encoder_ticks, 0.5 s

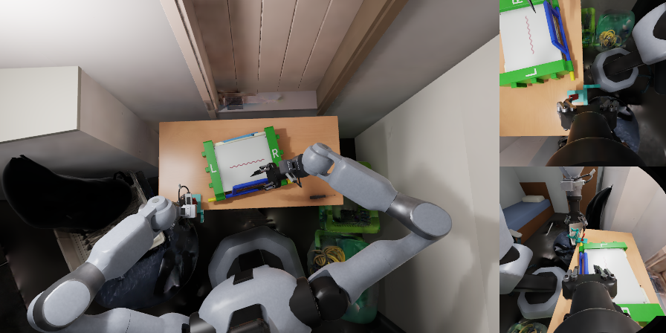R joints -132 -18 89 112 57 -17 -52, 388 -126 125, 6 70 -71, 100 -8 0, 45. L joints 108 56 -58 -117 -57 20 37, 355 136 59, -5 -16 -99, -96 28 0, 89. Camera 284 -81 1363, 13 -4 -99, -31 -95 0
545,1841,3060,3317,2694,1860,1459,45,3273,2683,1388,716,1399,2280,2467,89

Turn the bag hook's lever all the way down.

545,1841,3060,3317,2694,1860,1459,46,3308,2706,1375,761,1397,2266,2469,90
